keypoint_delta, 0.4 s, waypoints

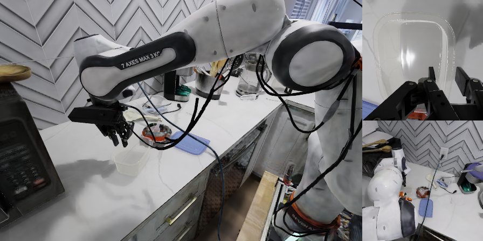R -187 422 478, 14 99 -4, -95 15 26, 34. Camera 504, 4 55 84, 100 -7 0

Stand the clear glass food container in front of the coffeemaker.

R498525501491503502500500500
